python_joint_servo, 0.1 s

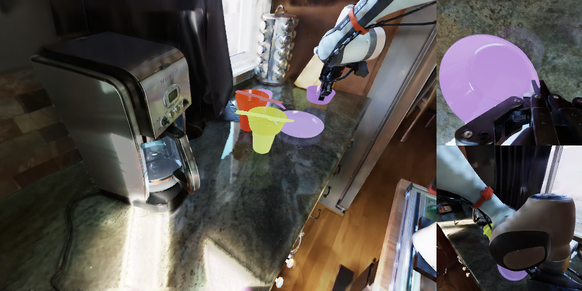R joints 3 16 -40 -127 8 153 -66, 472 -382 68, 11 -23 -97, -40 88 -25, 2. Camera 260 548 450, 52 -61 -61, -76 -65 1
arm.servo_j([0.047, 0.288, -0.698, -2.217, 0.147, 2.677, -1.161])
arm.gripper.move(0.002)

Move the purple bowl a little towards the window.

arm.servo_j([0.042, 0.316, -0.685, -2.187, 0.162, 2.674, -1.160])
arm.gripper.move(0.000)
